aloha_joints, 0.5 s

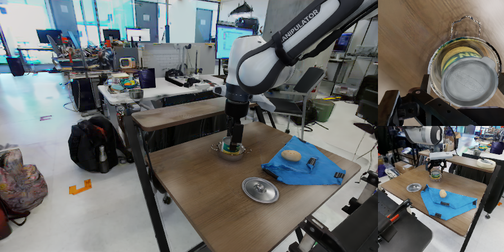R joints -17 60 22 -85 -30 140 -38, 692 25 44, 0 0 -100, -85 53 0, 83. Camera 257 440 382, 79 -44 -43, -47 -88 4
[-0.295, 1.045, 0.390, -1.480, -0.522, 2.438, -0.672, 1.00]

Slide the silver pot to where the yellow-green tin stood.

[-0.366, 0.983, 0.390, -1.609, -0.544, 2.500, -0.681, 1.00]
